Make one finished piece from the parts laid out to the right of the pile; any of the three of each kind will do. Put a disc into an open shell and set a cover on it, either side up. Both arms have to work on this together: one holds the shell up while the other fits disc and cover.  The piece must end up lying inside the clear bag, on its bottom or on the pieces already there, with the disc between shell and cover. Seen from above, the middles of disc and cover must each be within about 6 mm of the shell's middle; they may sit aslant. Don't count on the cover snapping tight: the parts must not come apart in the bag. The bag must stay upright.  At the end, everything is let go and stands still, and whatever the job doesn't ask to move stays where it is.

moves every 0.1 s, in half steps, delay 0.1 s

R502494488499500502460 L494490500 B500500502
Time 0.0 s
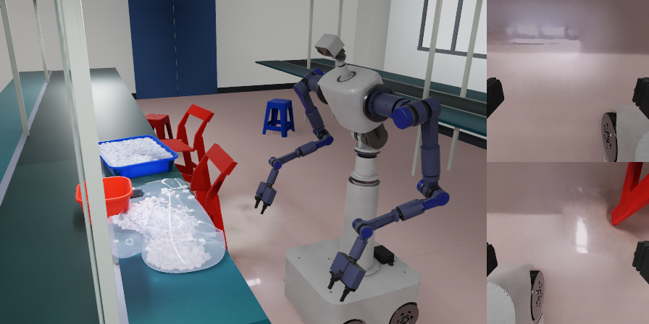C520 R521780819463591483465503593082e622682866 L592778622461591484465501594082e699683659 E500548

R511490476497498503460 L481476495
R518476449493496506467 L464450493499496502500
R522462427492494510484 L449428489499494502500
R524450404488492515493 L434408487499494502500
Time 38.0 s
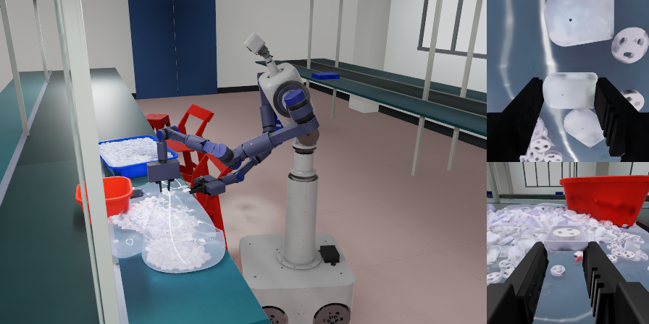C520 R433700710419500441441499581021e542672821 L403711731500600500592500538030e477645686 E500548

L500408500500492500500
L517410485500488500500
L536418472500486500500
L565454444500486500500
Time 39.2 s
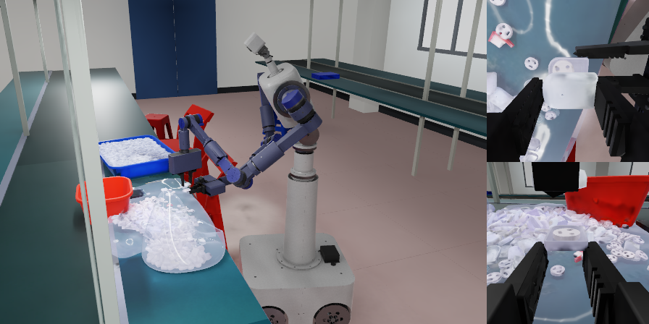C520 R433700710419500441441499581021e542672821 L433692709501600500581499558030e491662662 E500548

Le497494484
hold
hold
hold
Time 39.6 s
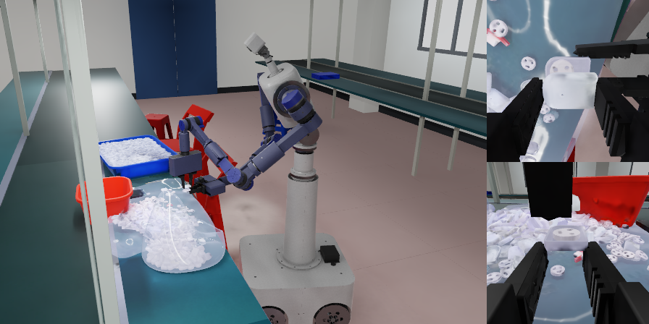C520 R433700710419500441441499581021e542672821 L433694708501600500581499558030e491662660 E500548

L496504502500504502500
L494508506500506502500
L496510504
L498510502
L500512500e499494486
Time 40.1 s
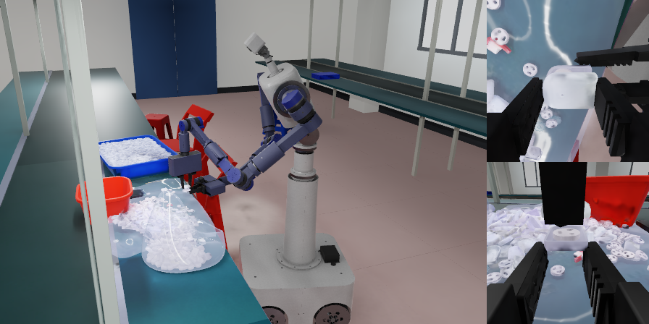C520 R433700710419500441441499581021e542672821 L432694709500600500583500556030e491662660 E500548

L502514500e497494484
L500512498
L500510498
L500506500
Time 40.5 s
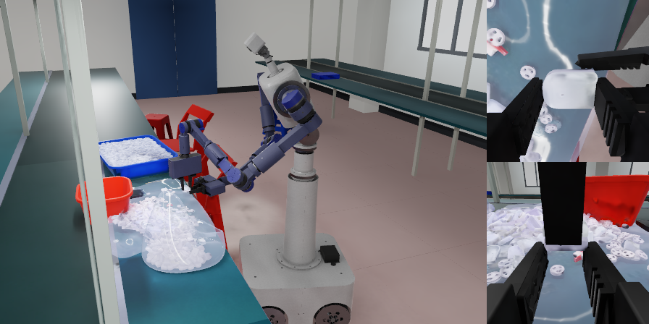C520 R433700710419500441441499581021e542672821 L432697709500600500583500556030e491662658 E500548

hold
hold
hold
R500500500500500500516
R500500500500500500516
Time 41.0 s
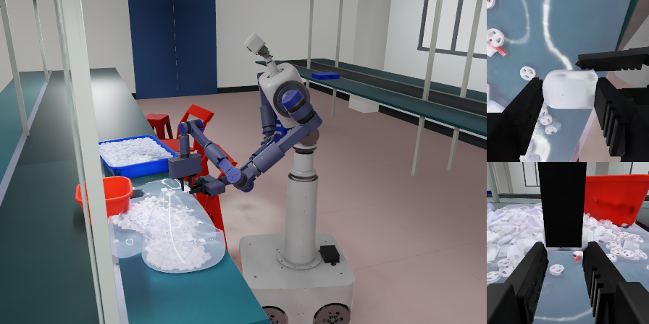C520 R433700710419500441441499581023e542672821 L432697709500600500583500556030e491662658 E500548

R502500500500500500510
hold
hold
hold
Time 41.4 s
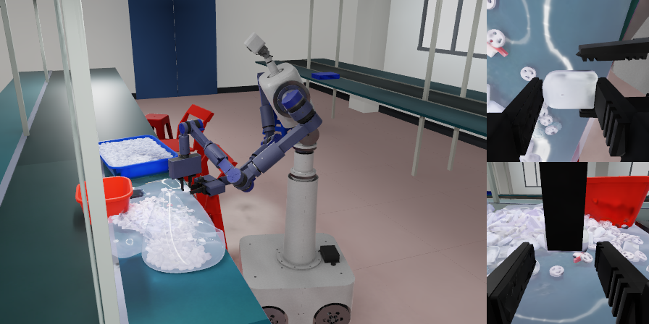C520 R433700710419500441441499581035e542672821 L432697709500600500583500556030e491661658 E500548

L500488500
L502474500
R512500507 L505456488500494500500
R521500515 L507444478500486502500
R536504526 L519464445498462504500
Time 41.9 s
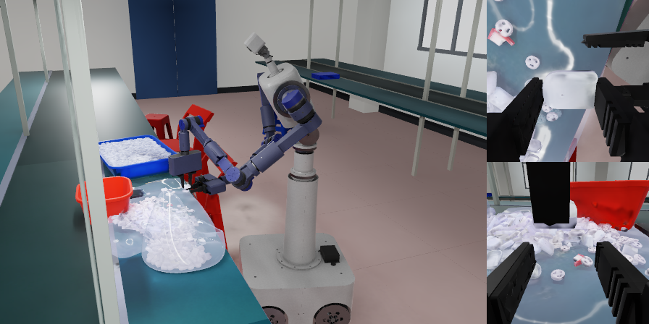C520 R435698711419499442442499581035e546673822 L433689707500600500579500561030e491661655 E500548

R548504535 L531486414496442506500e534512440
R539504526 L538498400494434506500e544516430
R525504515 L540500394494428508500
R512502507 L540502396494426508500
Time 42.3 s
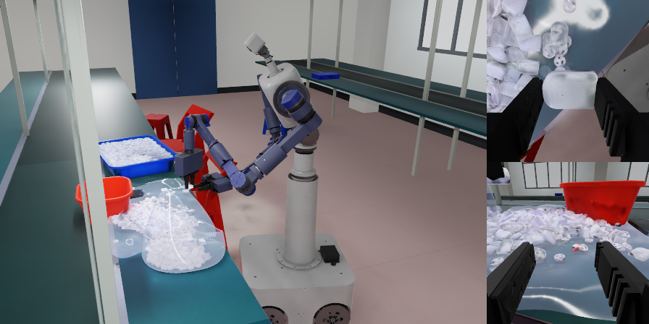C520 R442698717419499442442500581035e553676827 L439687690496600496546506588030e496662647 E500548

Re495506510 L540502396496426508500e553514443
Re492506508 L540502398496426508500e552506437
L540500396494426506500
L540502396494430506500
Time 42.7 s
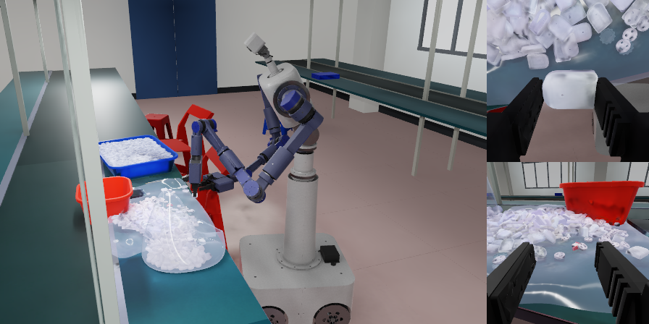C520 R443698717419500442442500581035e553676828 L447687667494599489489511599030e508666636 E500548

L540504396496434508500
L542508396496448506500e564490430
L542512394496458504500e567478418
L540514396498470502500
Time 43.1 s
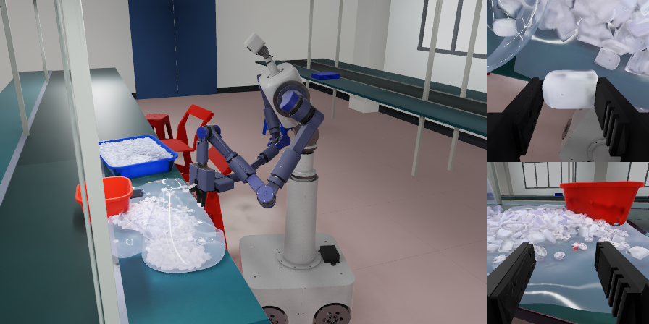C520 R443698717419500442442500581035e553676828 L456688641496598482443513581030e522666624 E500548

L540518404498480500500
L533518422498490500500e565474442
L526516435500496500500e559468445
L519510455
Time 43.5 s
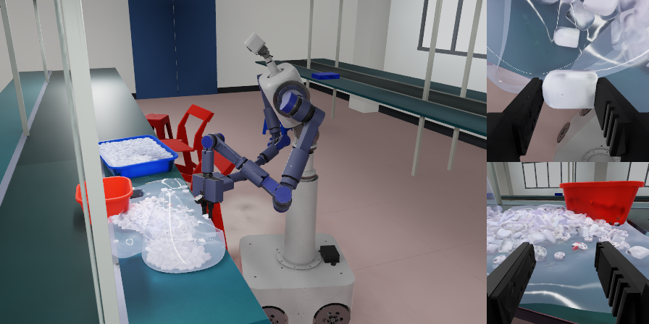C520 R443698717419500442442500581035e553676828 L462691626497598481435512575030e534663613 E500548

L511506477
L505504490
Le505490490
Le503490490
